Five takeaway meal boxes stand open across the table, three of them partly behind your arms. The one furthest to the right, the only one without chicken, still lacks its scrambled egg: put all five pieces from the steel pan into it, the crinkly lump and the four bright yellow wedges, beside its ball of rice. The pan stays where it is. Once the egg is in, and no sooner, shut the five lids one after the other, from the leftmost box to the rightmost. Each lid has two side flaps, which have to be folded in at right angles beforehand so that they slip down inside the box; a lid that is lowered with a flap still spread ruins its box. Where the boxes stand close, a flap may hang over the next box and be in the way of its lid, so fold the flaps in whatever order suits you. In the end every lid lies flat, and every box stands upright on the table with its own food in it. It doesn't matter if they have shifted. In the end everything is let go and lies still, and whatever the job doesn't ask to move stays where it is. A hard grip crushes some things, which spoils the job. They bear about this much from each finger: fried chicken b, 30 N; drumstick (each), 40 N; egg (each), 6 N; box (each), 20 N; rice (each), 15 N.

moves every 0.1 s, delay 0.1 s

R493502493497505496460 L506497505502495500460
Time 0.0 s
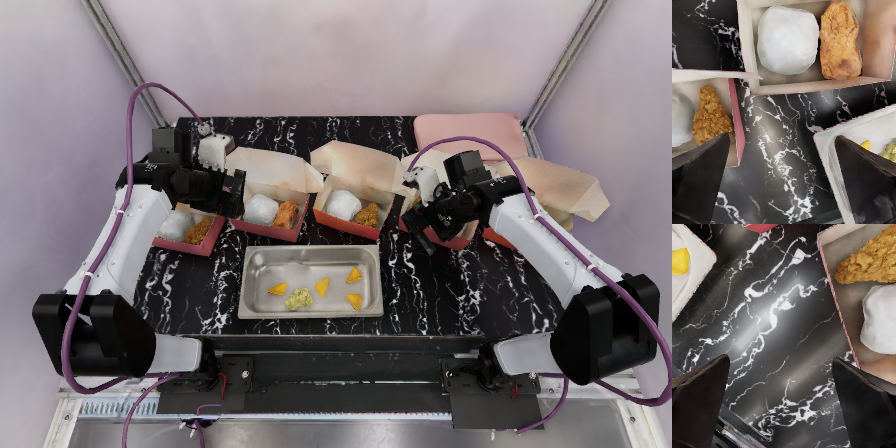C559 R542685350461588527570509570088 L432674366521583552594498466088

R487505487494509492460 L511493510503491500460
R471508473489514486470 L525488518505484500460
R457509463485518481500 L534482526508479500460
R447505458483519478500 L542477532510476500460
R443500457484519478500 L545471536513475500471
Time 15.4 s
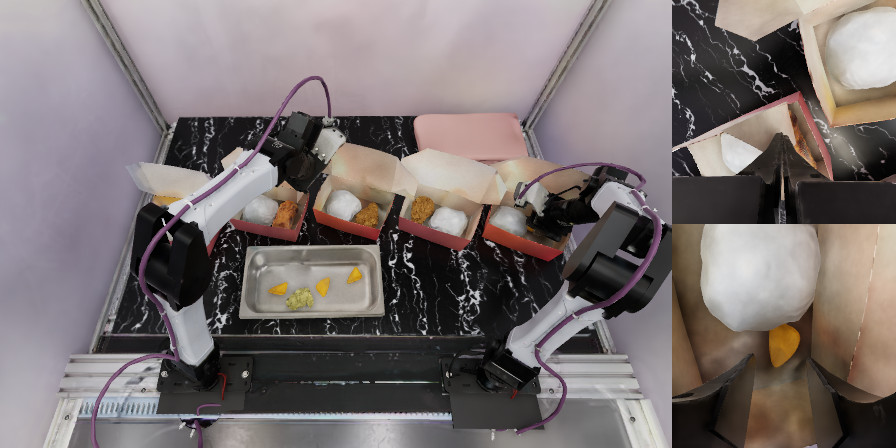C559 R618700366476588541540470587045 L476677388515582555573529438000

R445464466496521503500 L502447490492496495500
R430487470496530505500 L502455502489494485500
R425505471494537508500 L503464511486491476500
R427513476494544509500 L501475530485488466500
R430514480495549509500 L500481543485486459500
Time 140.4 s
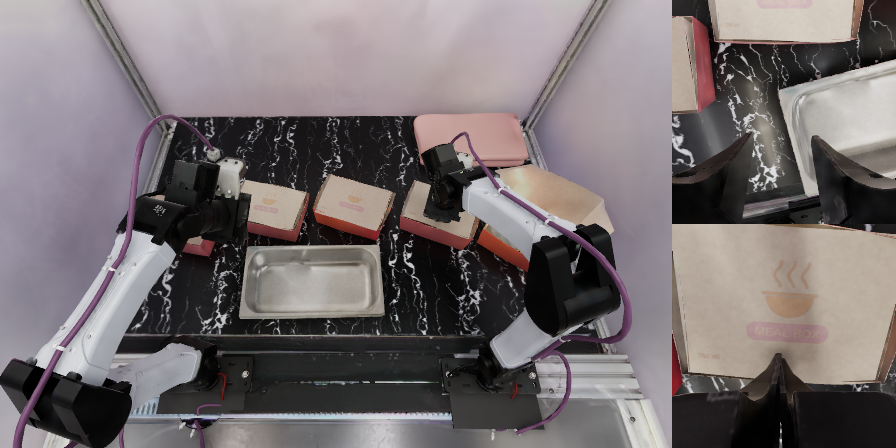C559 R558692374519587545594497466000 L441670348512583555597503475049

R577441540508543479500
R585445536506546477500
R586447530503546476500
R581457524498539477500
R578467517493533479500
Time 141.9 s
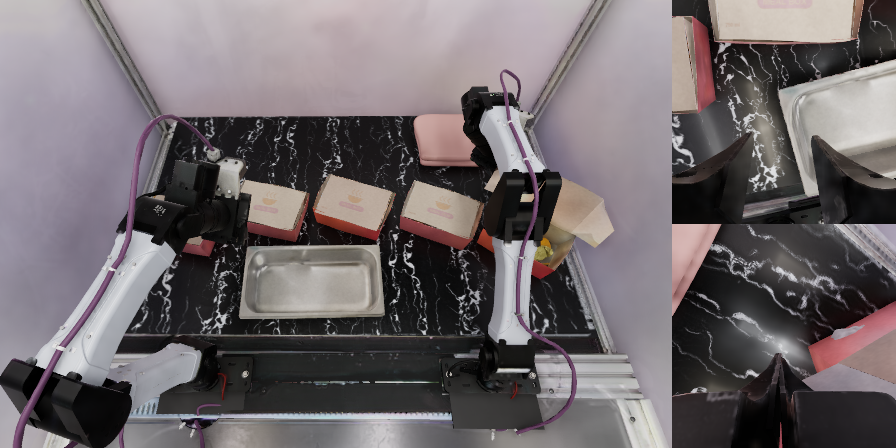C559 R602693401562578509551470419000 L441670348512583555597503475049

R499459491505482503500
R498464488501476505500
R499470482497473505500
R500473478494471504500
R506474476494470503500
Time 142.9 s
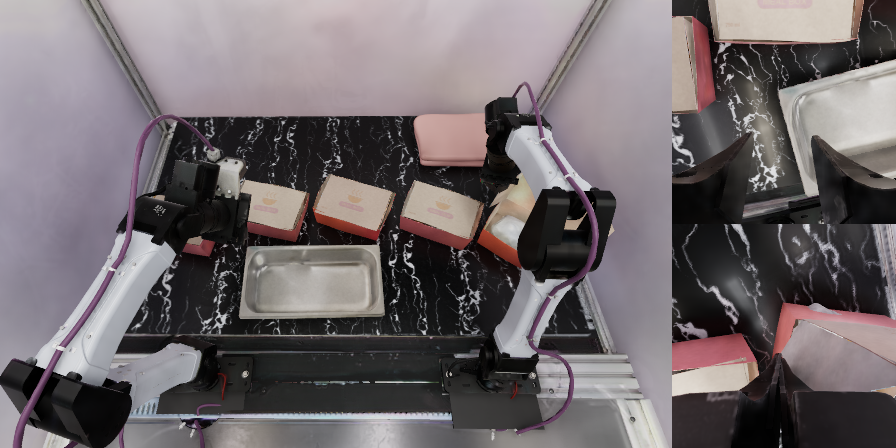C559 R597689385536589527590475464000 L441670348512583555597503475049

R518478493503496495500
R515480496503499495500
R514481497503500495500
R513479497504500495500
R513479498504500496500
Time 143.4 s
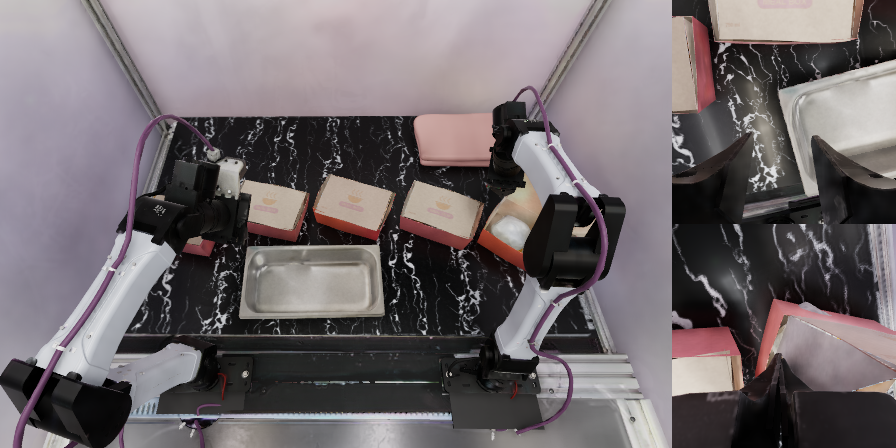C559 R598688384535590527591474467000 L441670348512583555597503475049

R513479498504500496500
R512480498504501496500
R509485499503501496500
R506492500501501497500
R504498500
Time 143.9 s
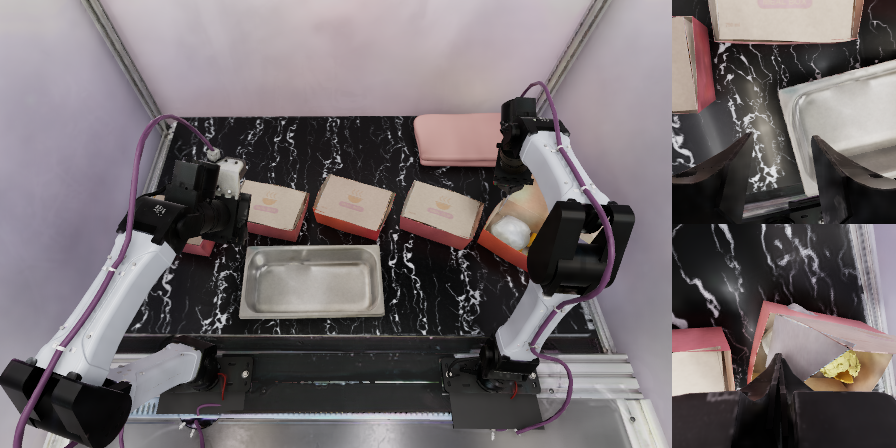C559 R600683383538587531590473466000 L441670348512583555597503475049

R502500501
R502501501
hold
hold
hold
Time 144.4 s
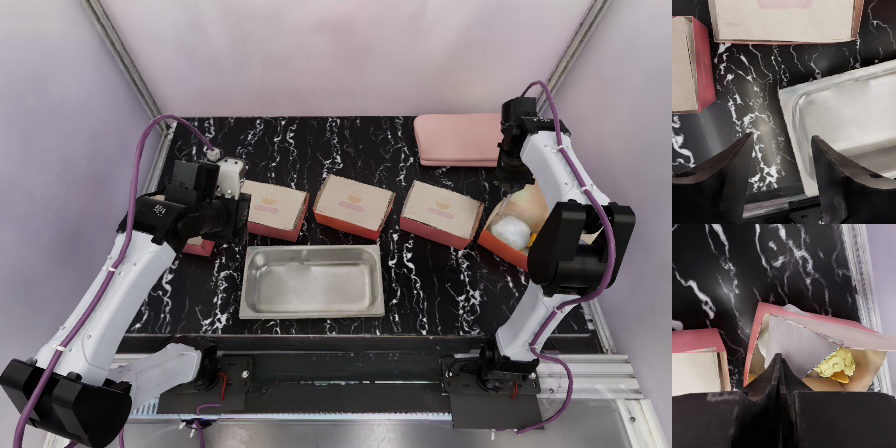C559 R601683383539587531590472466000 L441670348512583555597503475049

hold
R499503500
R499504500
R499504499
R499504500
R499504500
R499503500
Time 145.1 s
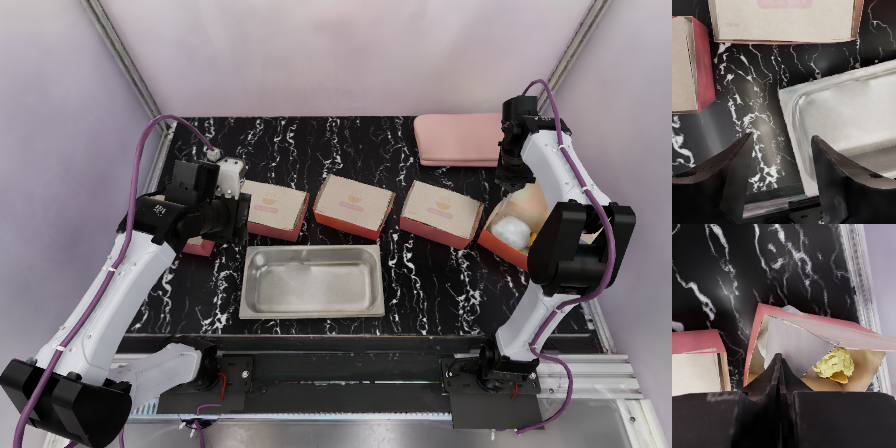C559 R601682384539587530590472466000 L441670348512583555597503475049

hold
hold
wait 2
R496491498499500500500
R493484496498501500500
R492463491496500500500
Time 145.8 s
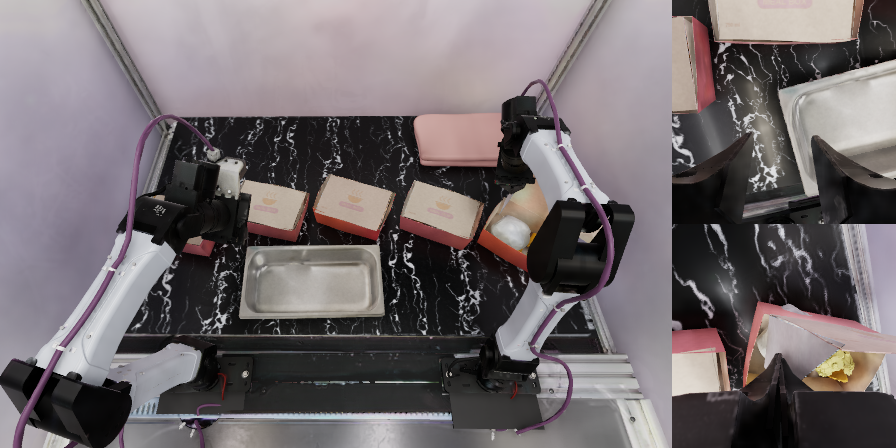C559 R601681383539587530590472466000 L441670348512583555597503475049

R493449486493499500500
R511446488498492499500
R529451490502486499500
R550470485504483499500
R564472483509482500500
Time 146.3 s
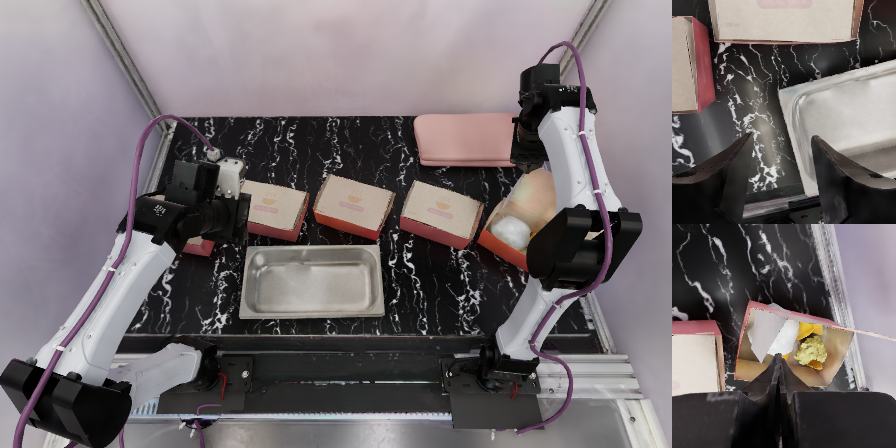C559 R608665383538587532591471471000 L441670348512583555597503475049

R568471479513482500500
R564474478513480499500
R564482479512479499500
R565490481510479499500
R559501488512483497500
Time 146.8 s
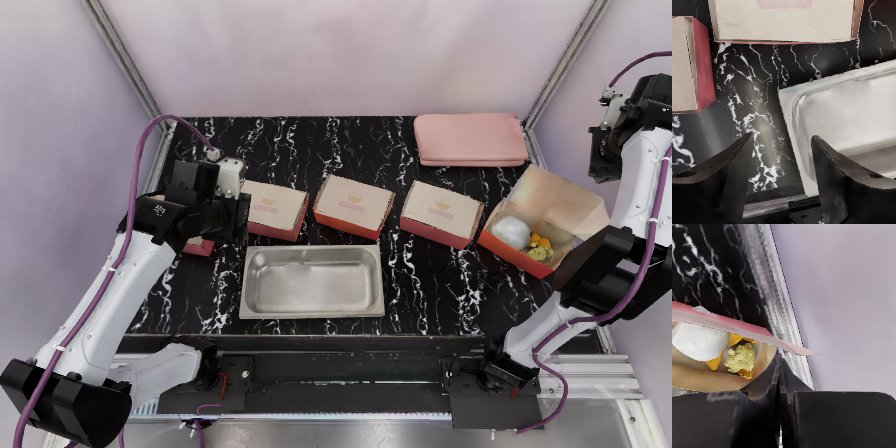C559 R639657370534583544594474477000 L441670348512583555597503475049

R551507497514486494500
R526519501509491497500
R506522500504495501500
R497509503504496501500
R495500504505496500500
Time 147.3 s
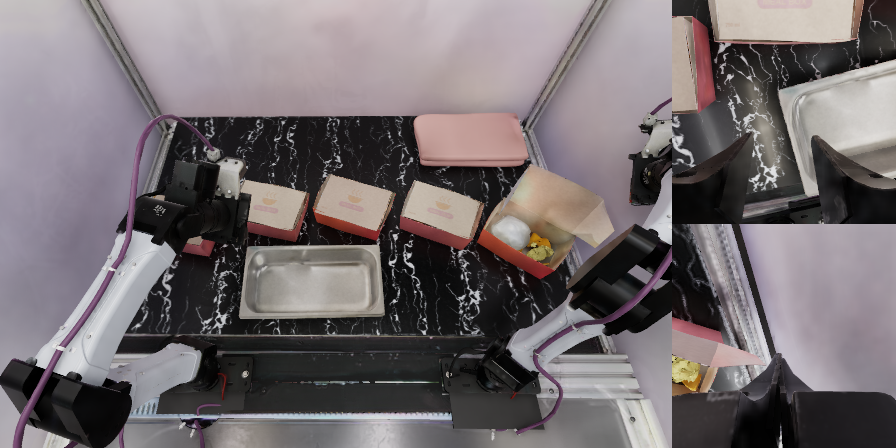C559 R653665363532582547595475479000 L441670348512583555597503475049

R495495506505496499500
R495494506505496499500
R495494506505496499500
R495494506505496499500
R495494505505497499500
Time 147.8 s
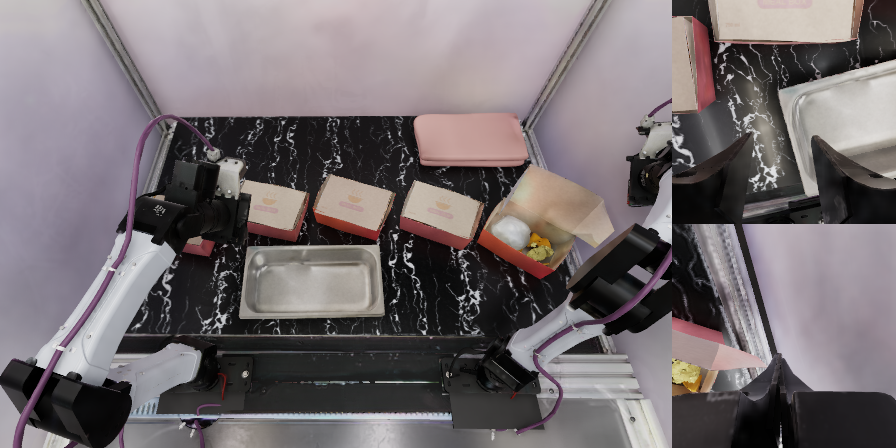C559 R653666364531582548595476480000 L441670348512583555597503475049

R496493503504498499500
R498494502503499499500
R499497501
R500501500
R500503499
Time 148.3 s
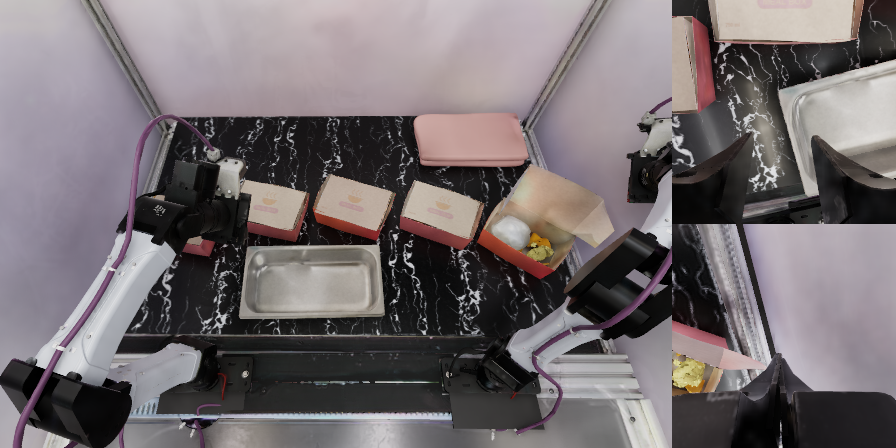C559 R652664365531579552595475481000 L441670348512583555597503475049

R500503499
R500503499
R500503499
R500503499
R500503499
R500503499
R500503499
R504511502500500500500
R508520505501500498500
R511529506502500498500
R513530508504499496500
R512526506504500496500
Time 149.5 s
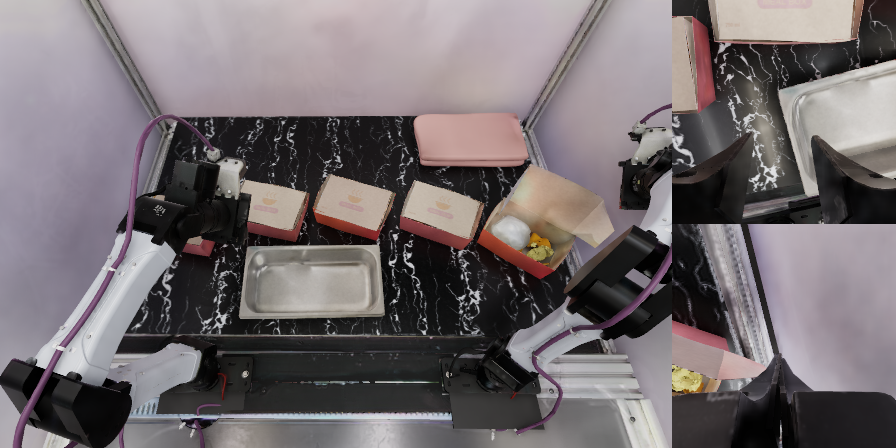C559 R651671365530581551595476482000 L441670348512583555597503475049

R511524504504500497500
R506516499503500498500
R503511494503500498500
R498504491505504501500
R494496489508509504500
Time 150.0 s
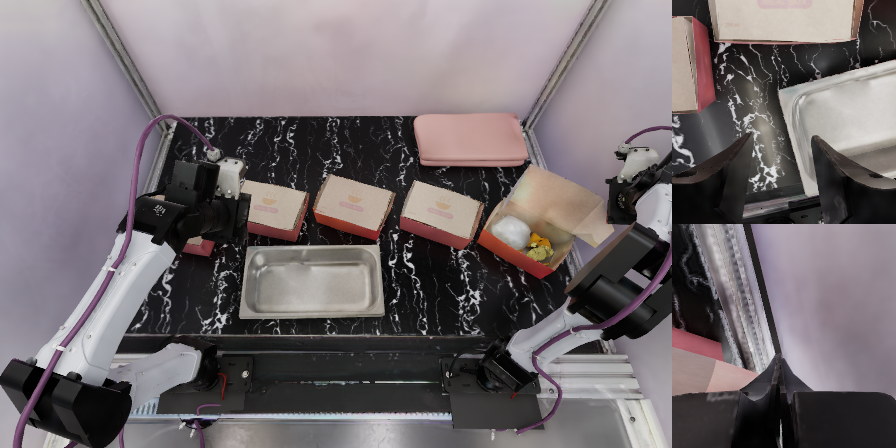C559 R652684362530582549595476481000 L441670348512583555597503475049

R489490490511515507500
R487488491513521510500
R487490491512525511500
R489492490511528511500
R490493491509529510500
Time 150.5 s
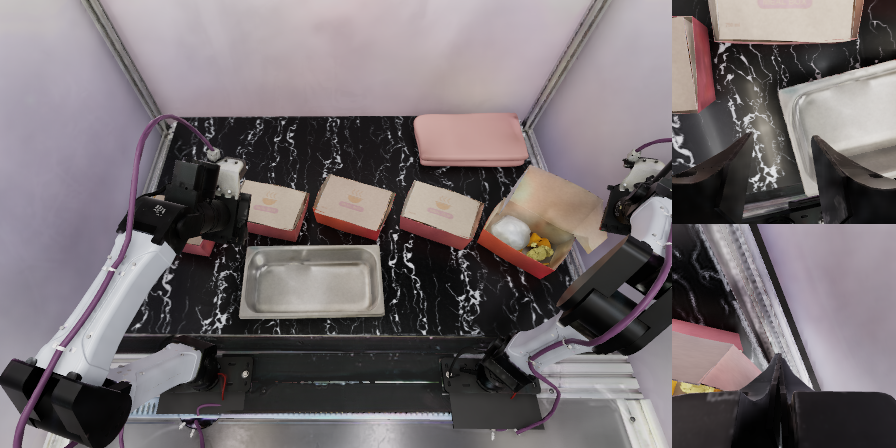C559 R647682358531580551591489461000 L441670348512583555597503475049

R490494491508530509500
R489495494507530509500
R485496495507530510500
R483497499507528510500
R481499500507526511500
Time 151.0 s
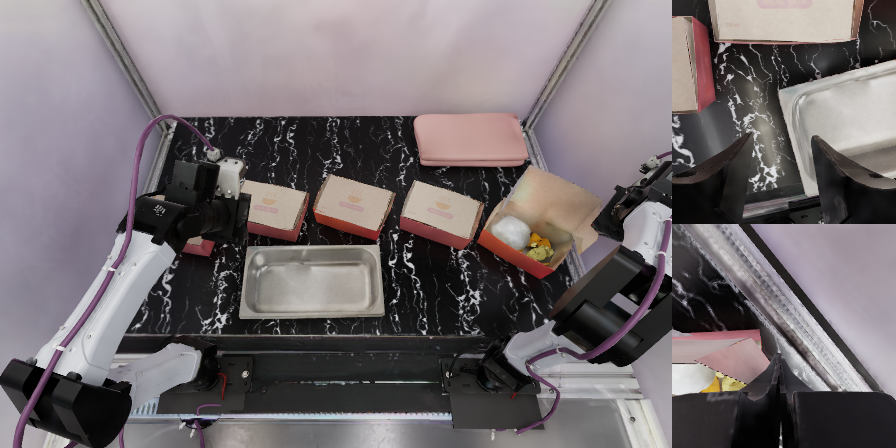C559 R644682356538581546575503434000 L441670348512583555597503475049

R484499501504518508500
R488499501503510505500
R493498500501506502500
R496497498500504500500
R498497498500503500500
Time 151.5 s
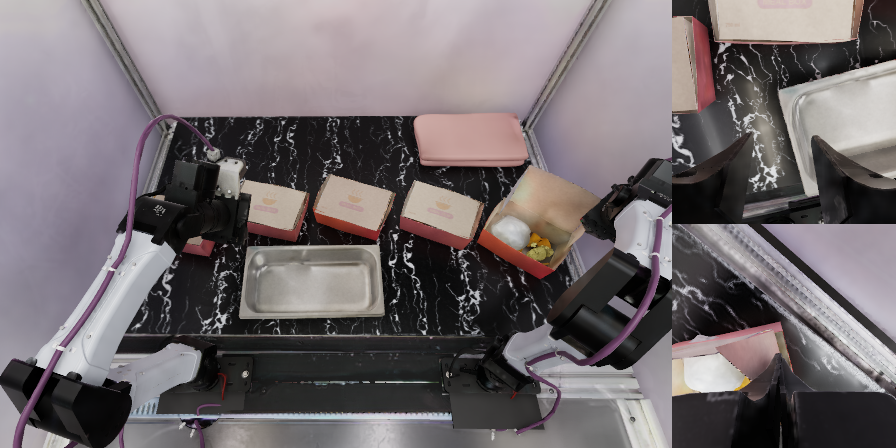C559 R640682357537582544566510425000 L441670348512583555597503475049

R498497498
R499496498
R499496498
R499496498
R500497499
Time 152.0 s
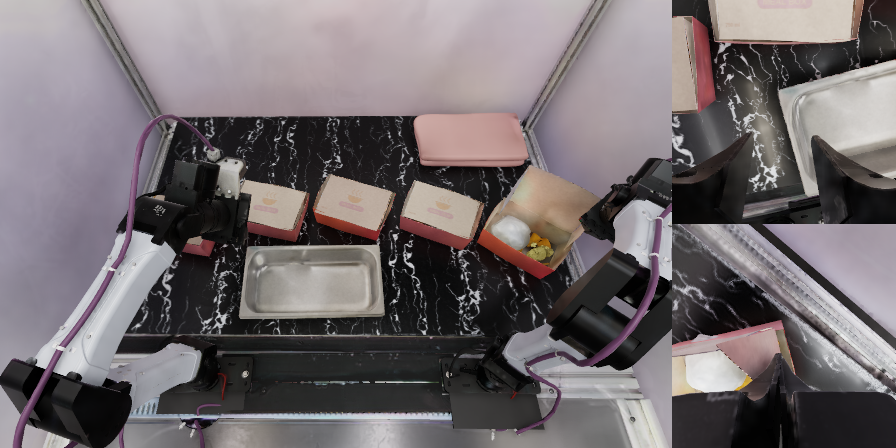C559 R639682356538582544565510424000 L441670348512583555597503475049

R500498499
hold
hold
hold
hold
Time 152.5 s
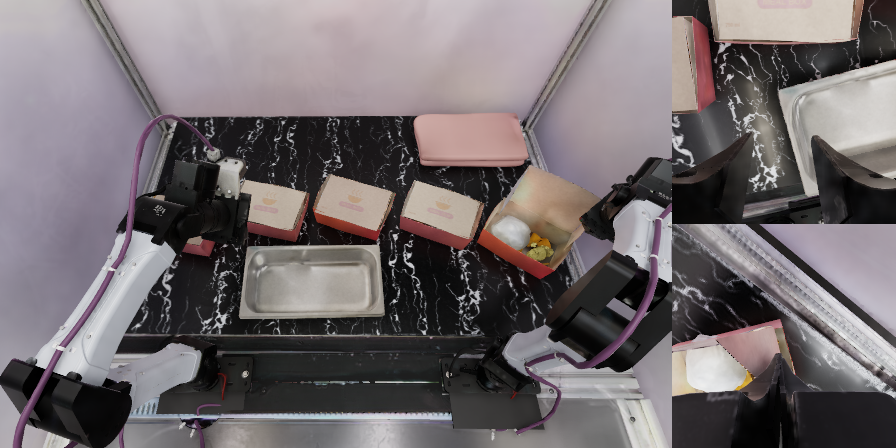C559 R639681356538582543564510424000 L441670348512583555597503475049

R501492497
R502484493499499501500
R496468488494497504500
R491451485490494506500
R482442503487491505500
R473450517483488506500
R464468533478486507500
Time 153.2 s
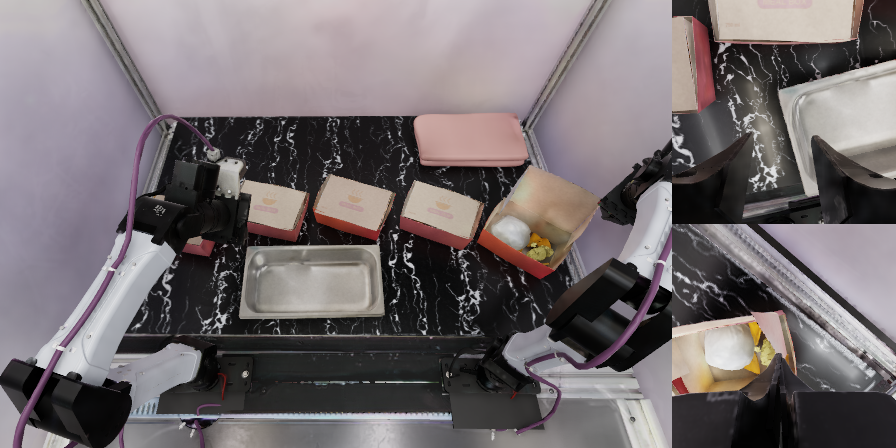C559 R638662356538582542567508426000 L441670348512583555597503475049

R459480539475484508500
R477500548484488503500
R495516555495491499500
R510537546500496498500
R519543544504498498500
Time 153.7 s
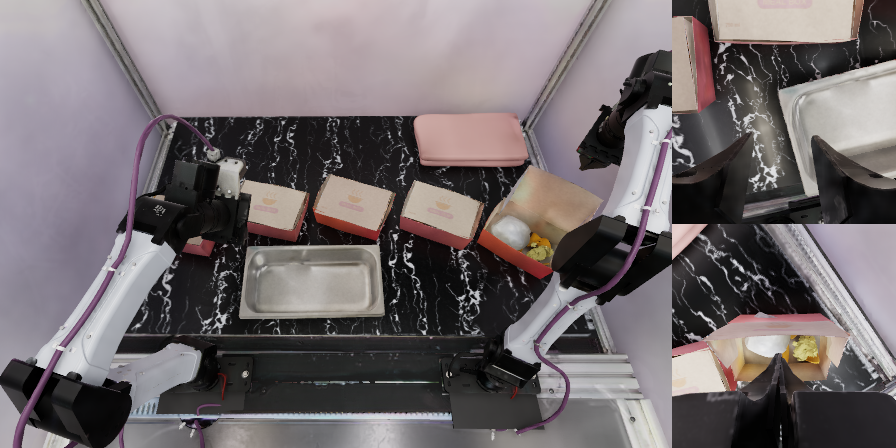C559 R626655380528588538581500441000 L441670348512583555597503475049

R519542532504499498500
R515542521501499499500
R504534505
R496524492500500500500
R487513479500500500500
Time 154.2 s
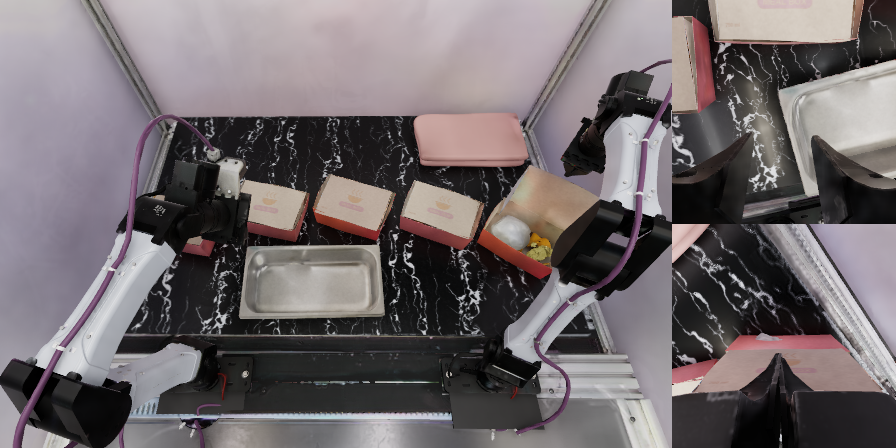C559 R627672383526590535581500441000 L441670348512583555597503475049

R482497471
R478501467
R477503471503501498500
R480508476504501498500
R481514478504501498500
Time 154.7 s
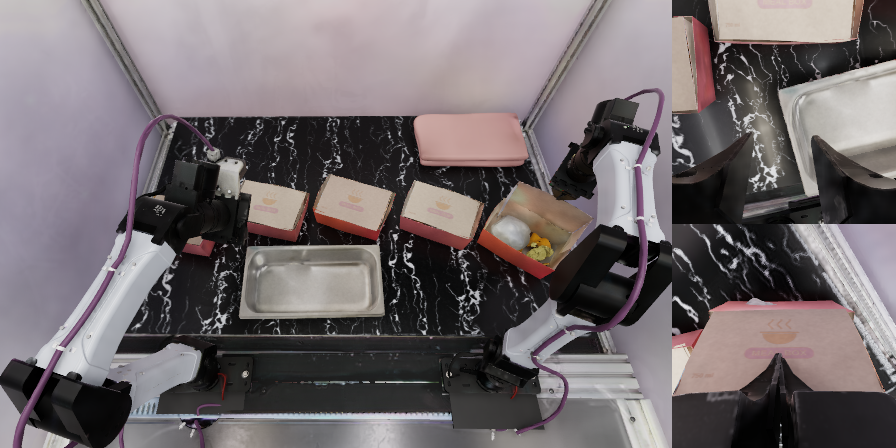C559 R618672369527589536581500441000 L441670348512583555597503475049

R484521480504501498500
R485525482504501498500
R488528488505501498500
R491529492505501498500
R495529497505501498500
